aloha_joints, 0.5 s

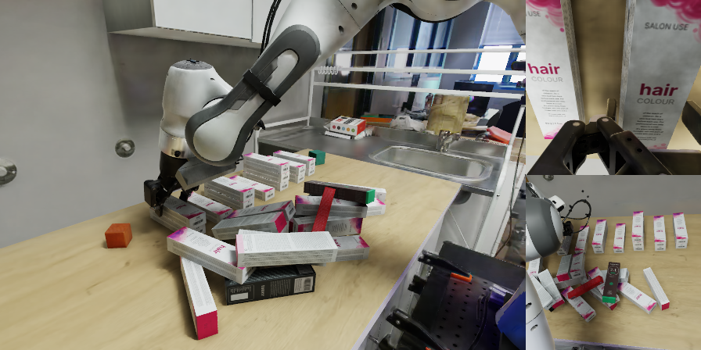R joints 17 37 4 -99 -19 153 31, 703 257 46, 33 2 -94, -6 100 1, 65. Camera 135 569 365, 62 -70 -35, -75 -66 2
[0.296, 0.644, 0.067, -1.733, -0.325, 2.678, 0.546, 0.74]

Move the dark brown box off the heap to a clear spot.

[0.243, 0.486, 0.112, -1.826, -0.261, 2.581, 0.472, 0.74]
